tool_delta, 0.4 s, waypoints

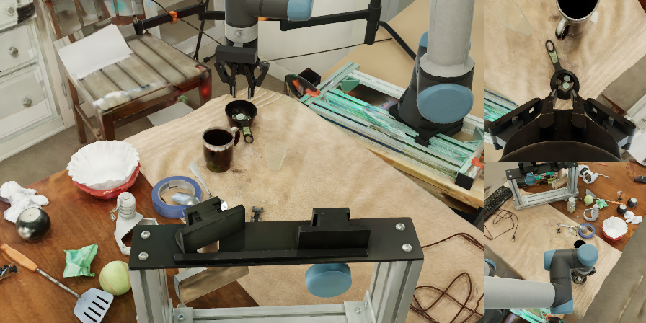R 2 815 1178, 1 100 0, -98 1 19, 31. Camera 910, 0 67 75, 100 0 0

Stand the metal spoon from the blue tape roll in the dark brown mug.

R613539475502504454501
